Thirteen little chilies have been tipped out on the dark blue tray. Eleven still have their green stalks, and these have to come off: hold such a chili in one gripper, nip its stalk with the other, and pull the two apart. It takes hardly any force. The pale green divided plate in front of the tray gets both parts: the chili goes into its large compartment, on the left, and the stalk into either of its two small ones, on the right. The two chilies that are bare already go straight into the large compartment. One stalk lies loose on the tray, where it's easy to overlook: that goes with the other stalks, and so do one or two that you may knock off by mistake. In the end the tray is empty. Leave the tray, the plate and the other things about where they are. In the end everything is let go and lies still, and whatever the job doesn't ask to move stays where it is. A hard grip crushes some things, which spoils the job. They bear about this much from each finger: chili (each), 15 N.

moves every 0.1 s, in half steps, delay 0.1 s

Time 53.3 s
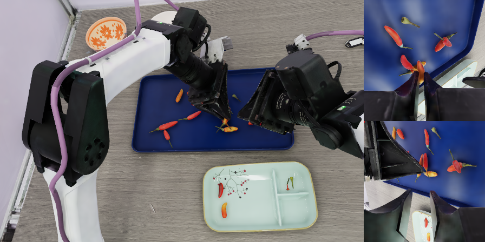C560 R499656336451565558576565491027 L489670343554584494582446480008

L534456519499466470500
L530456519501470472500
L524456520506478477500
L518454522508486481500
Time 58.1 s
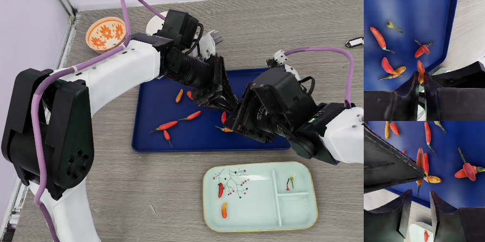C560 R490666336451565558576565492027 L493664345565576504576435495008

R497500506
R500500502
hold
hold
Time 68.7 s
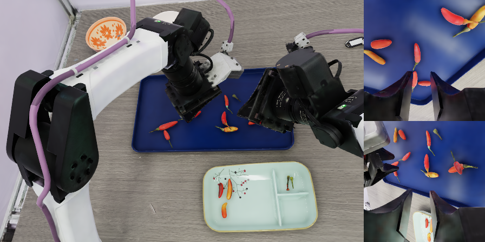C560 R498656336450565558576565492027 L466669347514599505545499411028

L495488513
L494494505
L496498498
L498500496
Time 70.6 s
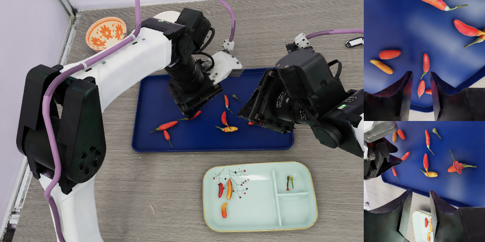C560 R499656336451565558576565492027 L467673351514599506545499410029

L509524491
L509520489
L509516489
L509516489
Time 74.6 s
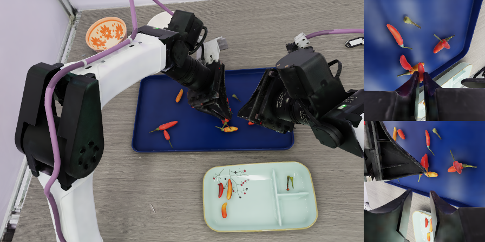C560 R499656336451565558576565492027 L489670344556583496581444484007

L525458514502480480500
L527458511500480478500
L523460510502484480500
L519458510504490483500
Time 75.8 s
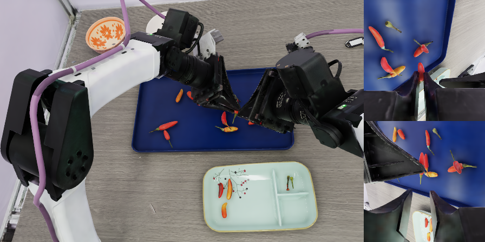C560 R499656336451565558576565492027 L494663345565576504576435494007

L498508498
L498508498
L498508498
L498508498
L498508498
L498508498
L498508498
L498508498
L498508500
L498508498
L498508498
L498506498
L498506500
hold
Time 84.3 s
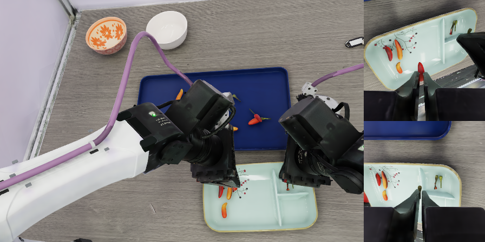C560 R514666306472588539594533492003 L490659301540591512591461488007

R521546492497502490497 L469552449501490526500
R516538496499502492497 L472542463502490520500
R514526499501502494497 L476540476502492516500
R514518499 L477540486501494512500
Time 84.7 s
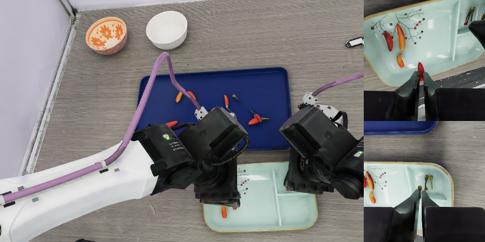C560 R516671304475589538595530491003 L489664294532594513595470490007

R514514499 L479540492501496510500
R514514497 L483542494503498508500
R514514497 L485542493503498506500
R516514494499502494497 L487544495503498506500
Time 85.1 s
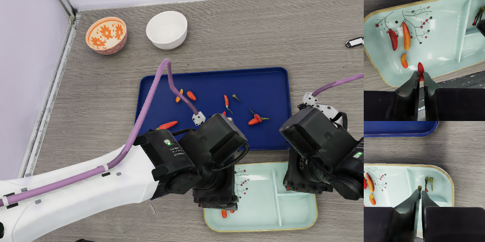C560 R516671305475589539595530491003 L488667293530594513595471491007

R514512495 L487542493501498506500
R510508497 L489536495501500506500
R506502499 L489532495501500508500
L487530493501500508500
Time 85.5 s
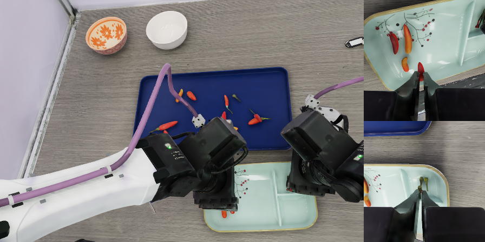C560 R517672304477589539595528490003 L488669294531594514595470492007

L487530493501500508500
L487528493501500508500
L487524493501500508500
L491516495
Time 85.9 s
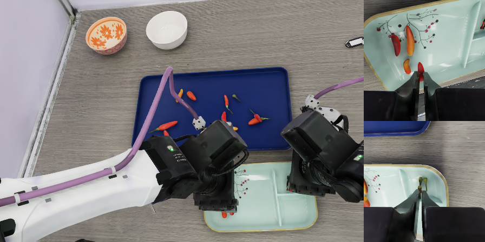C560 R517672304477589539595528491003 L487671293528595513596473491007

L496506498
hold
hold
hold
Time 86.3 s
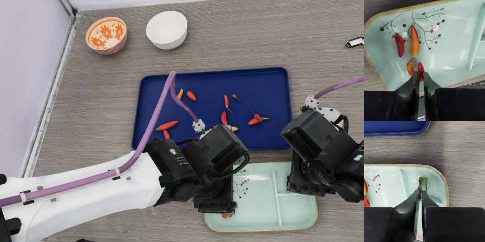C560 R517672304477589539595528491003 L486672293527595514596474492007

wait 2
R500500498498498500514 L500498500498500500508
R500500498498498500509 L500498500498500500508
R500500498498498500508 L500498500498500500506
hold
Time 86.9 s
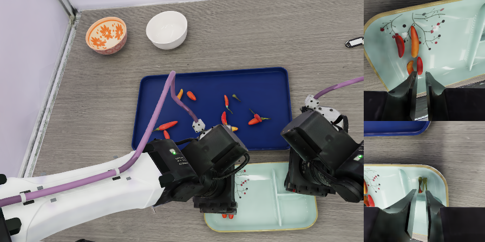C560 R517672304477589539596528491013 L486672293527595514596474492014

R502476498 L498474502
R504452498 L499450506
R516422498 L491430535498488504500
R524392504 L486410568498476504500
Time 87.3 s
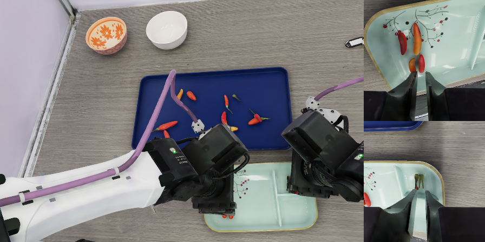C560 R519670303479591536596526491013 L486670293525596513597476492014

R541400504505500506500 L477428591499468506517
R554422497 L465458594495468513517
R561448488 L458492582494472517512
R563468486 L458504580492474519500
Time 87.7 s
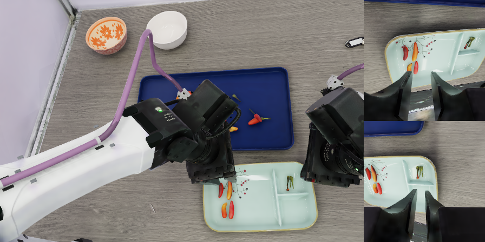C560 R526658304478589539595528490013 L484661308521596517597477509031

R563476486 L460498584495474515500
R563484488 L467490592497474512500
R543494486 L467488594499474512500
R521500486498494500500 L465490594497474514500
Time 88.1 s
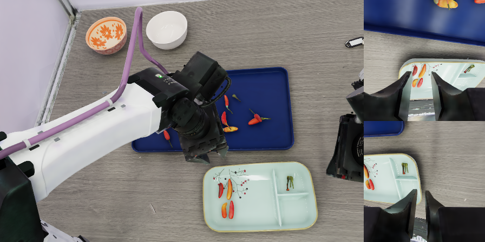C560 R537654303479589540595528488013 L479662321513598516596483523031

R501500490498494500500 L465492590497474514500
R495500492 L462492588497474514500
R495498494 L460492588497472514500
R494498497 L460492586495472515500
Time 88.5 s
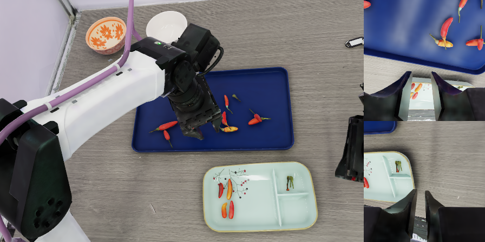C560 R538655303479590538596527489013 L476663335506598517593488535031

R496498496 L458494588495470515500
R496498496 L458496584495470515500
R496498498 L457496577495472515500
L465494552495478513500
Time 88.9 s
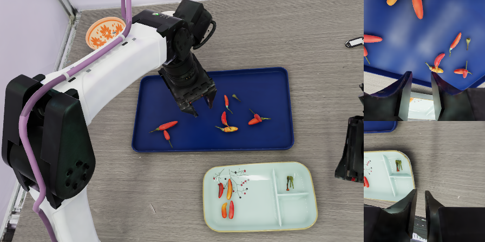C560 R537655302478590538596527490013 L473663348500599516589492546031

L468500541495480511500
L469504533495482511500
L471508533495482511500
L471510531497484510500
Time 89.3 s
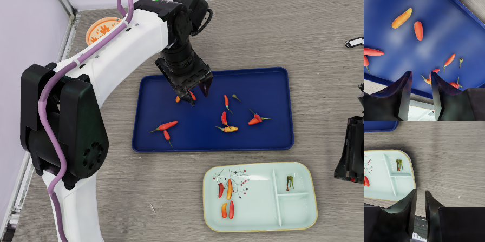C560 R537655302478590538596528490013 L470665356495599514584496554031

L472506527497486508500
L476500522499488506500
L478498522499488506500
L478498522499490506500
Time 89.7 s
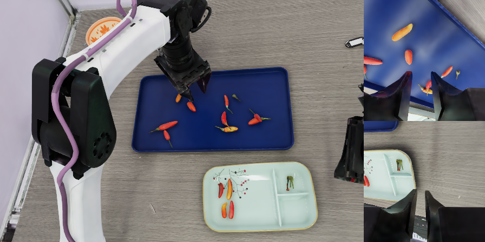C560 R537655302478590538596528490013 L469667359493599513582498557031

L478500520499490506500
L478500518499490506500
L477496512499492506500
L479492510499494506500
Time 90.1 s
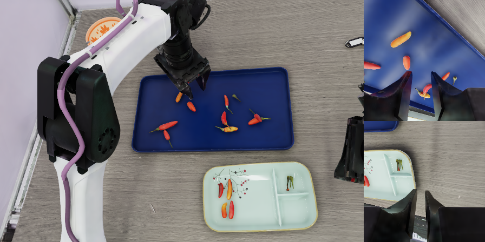C560 R537655302478590538596528490013 L469668361492599513580499560031

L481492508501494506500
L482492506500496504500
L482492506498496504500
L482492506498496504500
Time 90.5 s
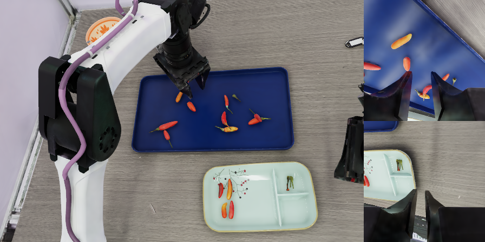C560 R537655302478590538596528490013 L468668361491599513580499560031

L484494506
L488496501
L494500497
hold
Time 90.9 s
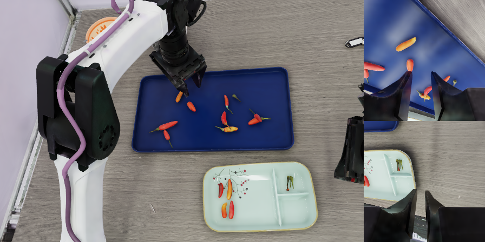C560 R537655302478590538596528490013 L466667362489599512579501562031

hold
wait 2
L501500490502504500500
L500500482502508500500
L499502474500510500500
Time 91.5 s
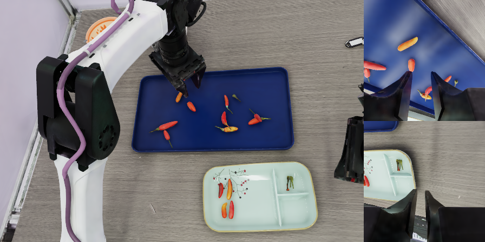C560 R537655302478590538596528490013 L465668361488599511579503562031

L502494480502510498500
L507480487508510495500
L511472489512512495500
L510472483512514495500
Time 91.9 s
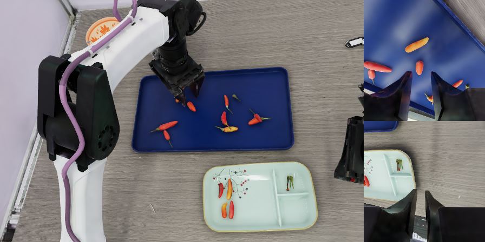C560 R537655302478590538596528490013 L464671358487599508579506561031

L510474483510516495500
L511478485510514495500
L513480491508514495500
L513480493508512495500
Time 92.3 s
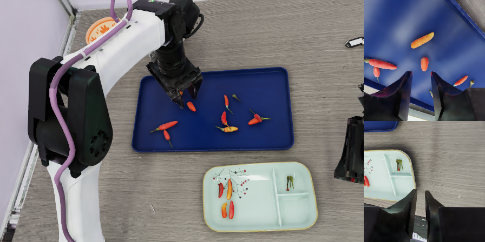C560 R537655302478590538596528490013 L463670355488599509581505559031

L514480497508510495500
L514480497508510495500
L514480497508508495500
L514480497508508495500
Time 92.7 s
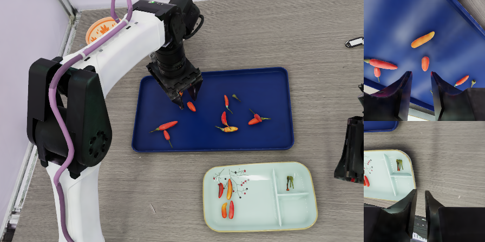C560 R537655302478590538596528490013 L463670355488599509581505558031

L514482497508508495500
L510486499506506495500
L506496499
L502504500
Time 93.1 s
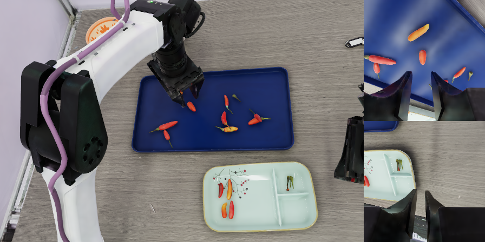C560 R537655302478590538596528490013 L465667355490599513583501555031

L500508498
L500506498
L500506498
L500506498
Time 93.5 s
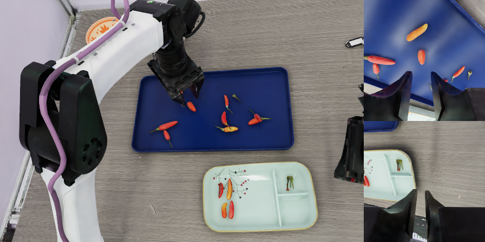C560 R537655302478590538596528490013 L465667355491599514584500555031

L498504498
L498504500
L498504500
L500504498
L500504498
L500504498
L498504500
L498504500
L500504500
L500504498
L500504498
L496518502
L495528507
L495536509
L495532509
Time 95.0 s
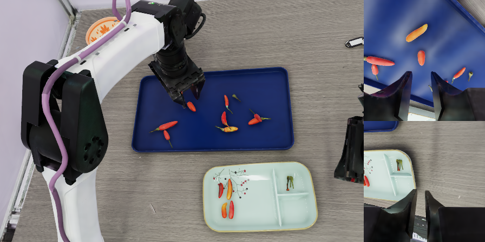C560 R537655302478590538596528490013 L465669355490599512584501555031

L495526509
L495520509
L495520509
L495524507
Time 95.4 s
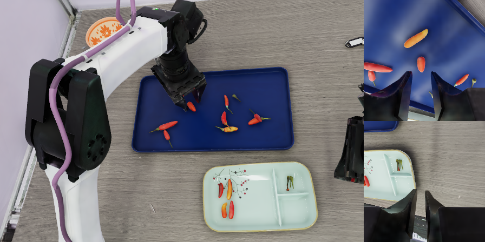C560 R537655302478590538596528490013 L465673355490599512584502555031

L495524507
L495524509
L495516509
L495510509
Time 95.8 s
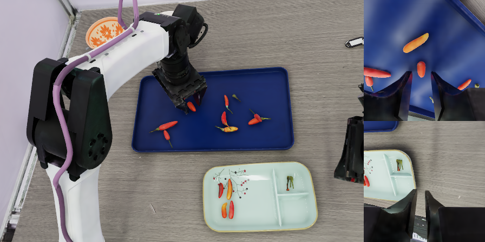C560 R537655302478590538596528490013 L465676355490599512584502555031

L495506507
L494504505
L494504505
L494504505
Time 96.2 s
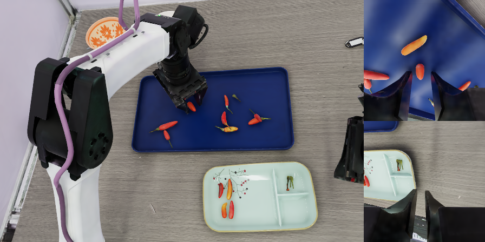C560 R537655302478590538596528490013 L465676355490599512584501555031

L494502505
L496500502
hold
hold
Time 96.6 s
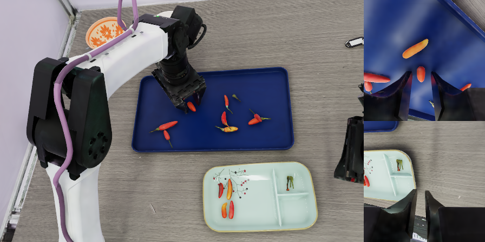C560 R537655302478590538596528490013 L465676356491599513584501555031

hold
L500502500500498502477
L500506500500498502477
L500506500500498502484
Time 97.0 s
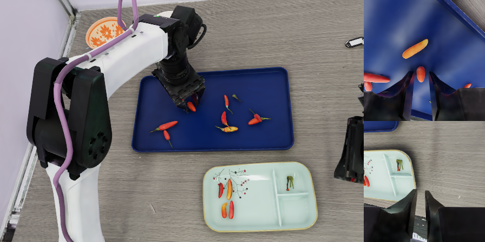C560 R537655302478590538596528490013 L465676356491599513584501555009

L500506500
L500504500
L500504500
L500482498
L502458496
L508422483
L518386474500502500500
L534388455
